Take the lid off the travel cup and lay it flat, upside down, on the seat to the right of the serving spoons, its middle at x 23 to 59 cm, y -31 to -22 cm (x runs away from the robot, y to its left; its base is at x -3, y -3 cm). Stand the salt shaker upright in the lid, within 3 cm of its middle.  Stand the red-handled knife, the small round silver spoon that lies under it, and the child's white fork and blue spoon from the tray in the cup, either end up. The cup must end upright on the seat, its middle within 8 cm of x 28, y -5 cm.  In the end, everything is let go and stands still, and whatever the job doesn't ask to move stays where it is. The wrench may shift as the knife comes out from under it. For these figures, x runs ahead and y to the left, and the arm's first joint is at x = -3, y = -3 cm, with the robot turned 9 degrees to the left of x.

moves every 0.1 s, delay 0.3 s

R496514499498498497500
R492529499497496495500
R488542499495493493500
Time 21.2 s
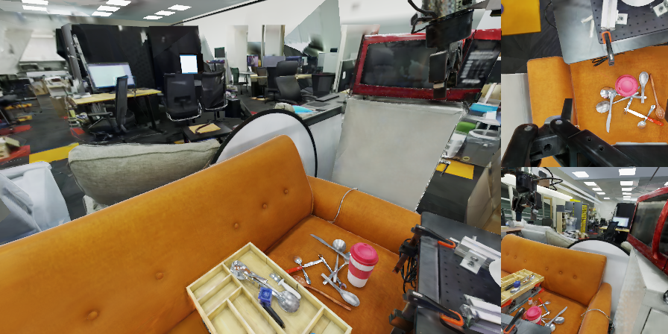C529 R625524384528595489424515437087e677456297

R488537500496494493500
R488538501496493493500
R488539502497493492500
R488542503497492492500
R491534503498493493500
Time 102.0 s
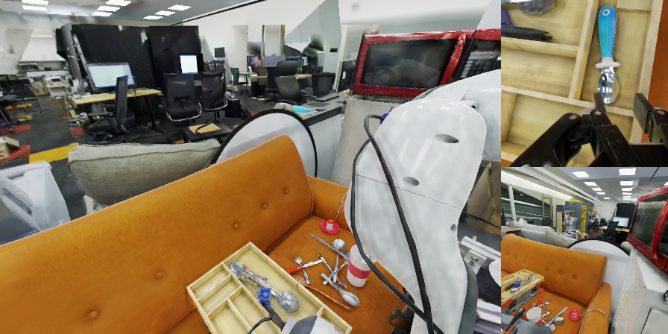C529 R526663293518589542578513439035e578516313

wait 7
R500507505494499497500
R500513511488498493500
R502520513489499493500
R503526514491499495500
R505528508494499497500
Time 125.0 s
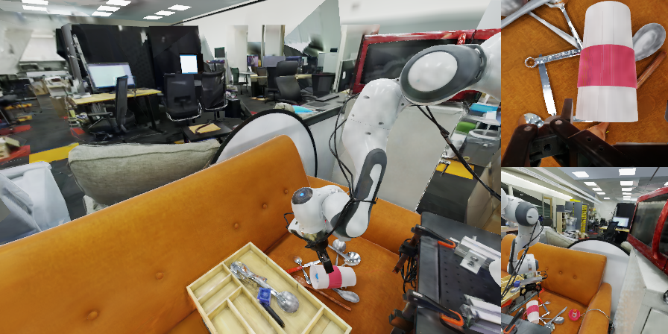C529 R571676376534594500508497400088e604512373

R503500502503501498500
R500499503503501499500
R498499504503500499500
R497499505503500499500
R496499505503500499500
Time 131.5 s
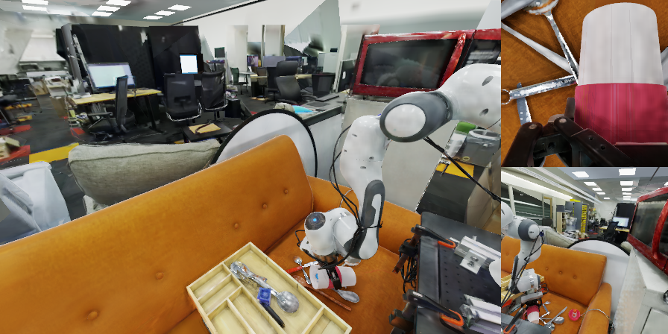C529 R582701376533594502507500400083e600531373

hold
R501485500
R501471500
R503462500497498501490
R506455499494496502490
R511458497487492504490
R515464496482489506490
R519470495478486508490
R520475494476485509490
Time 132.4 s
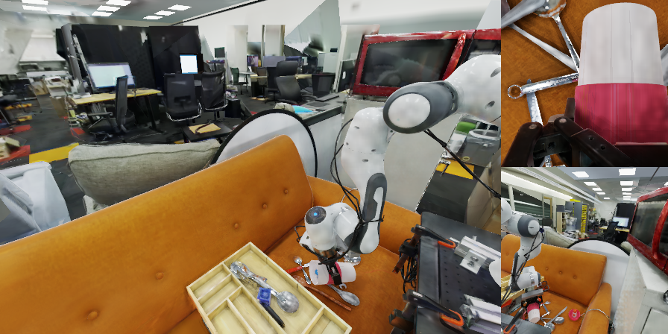C529 R581693377531595501510498400083e604526375

R519477493475485510490
R516478491475485510490
R515478491476484511490
R513479490476484511490
R512481489476484512490
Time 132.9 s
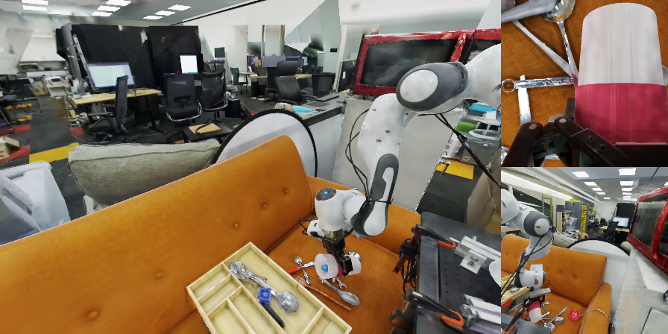C529 R588687379522596482529476407083e622521387

R511482488476485513490
R510485488476485515490
R510487488476485517490
R509489488476486518490
R507491490477486519490
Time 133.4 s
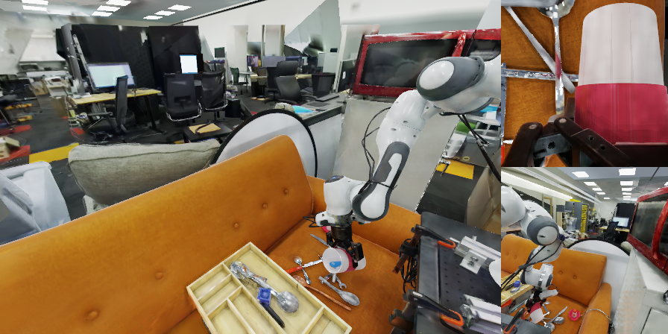C529 R594681379514591460552459425083e646523395

R504493492477487521490
R502495493478488522490
R501497494478489523490
R501499494479489524490
R500500495479490525490
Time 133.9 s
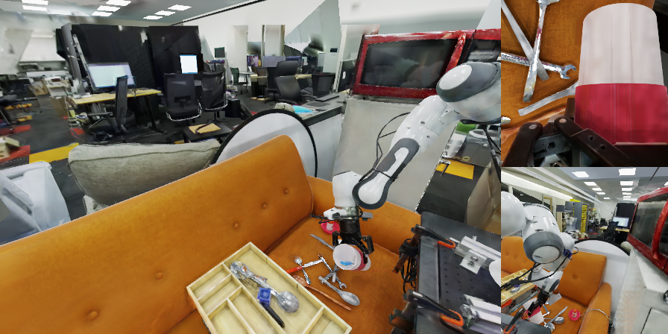C529 R601679377506582444571457444083e663529396

R499501495479490526490e525538494
R499501496479491527490e519538493
R499501496480492528490
R498501497482493527490
R496501497483495526490
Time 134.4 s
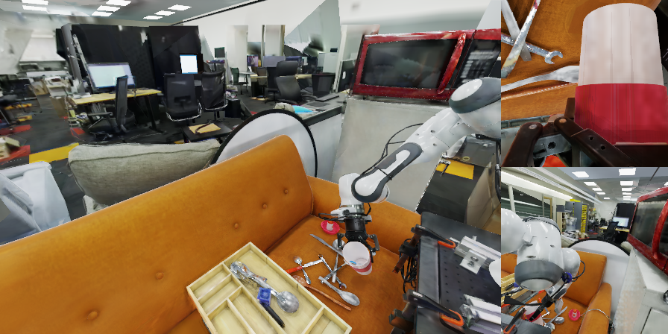C529 R606680377496569428587467463083e675540395

R494499498485497524490e499528495
R492498498486498522490e493524497
R494498499487497521490
R497498499488496519490
R496498499489496517490e483518499
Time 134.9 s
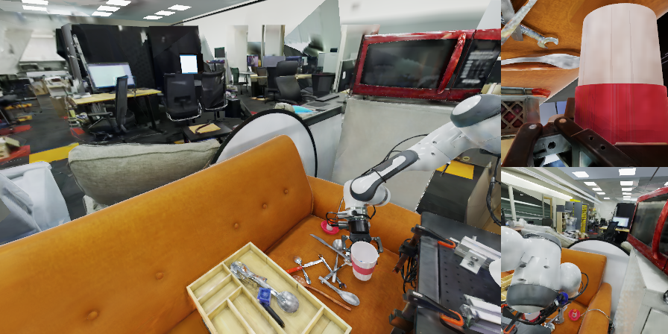C529 R609683376486555418595485474083e678550393

R494498498491498513490e483513501
R492497498493498509490
R491494499495498507490
R491492499496499506490
R492491498496499506490
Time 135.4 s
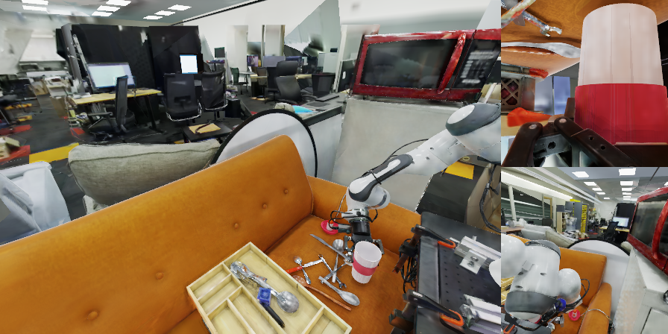C529 R611685376483546413597496478083e677554392

R493491498495500506490
R494492498496500505490
R496496499498500503490
R498499499
hold
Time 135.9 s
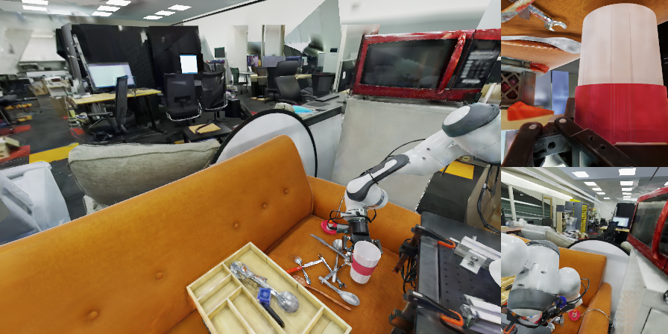C529 R609683376481543412598499479083e675555392

hold
hold
hold
hold
hold
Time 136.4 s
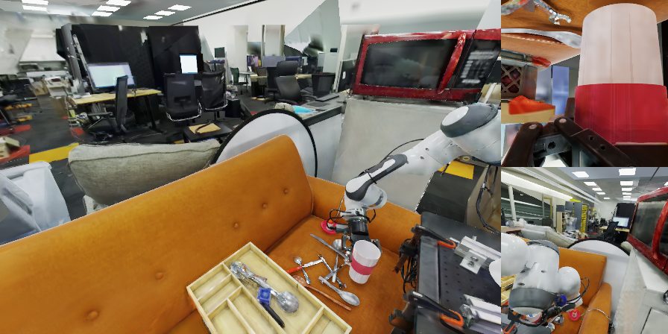C529 R609683376481542411598500479083e674555392

R500505500
R500509500
R499512500
R499510500e487505501
R499510500e485504501
R499510501
R499511502
R499512502
R499511501
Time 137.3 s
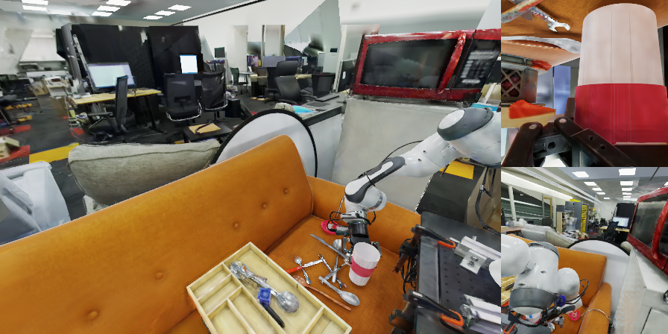C529 R609686375480541411598500478083e672557392

R500508500
R500506500e493502500
R500503500e493500501
R500502501
hold
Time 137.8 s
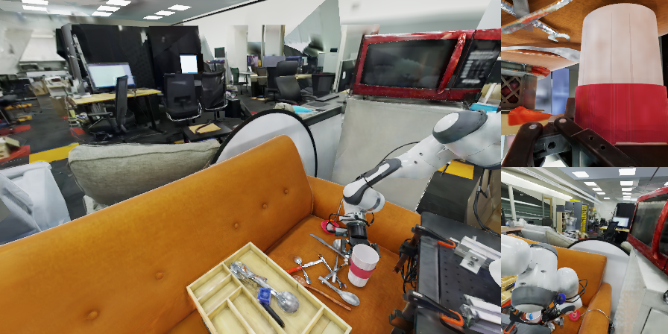C529 R609689376481542411598500479083e669559392

hold
hold
hold
hold
hold
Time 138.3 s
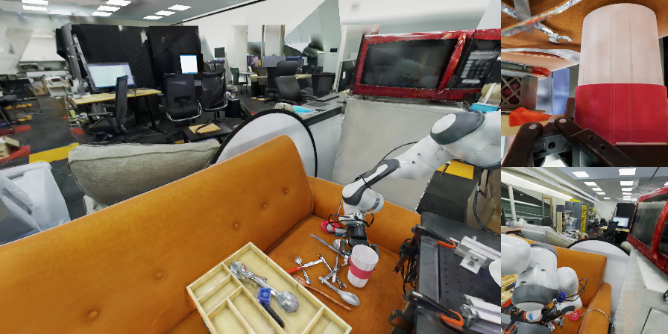C529 R608689376481542411598500479083e668559392

hold
hold
hold
hold
hold
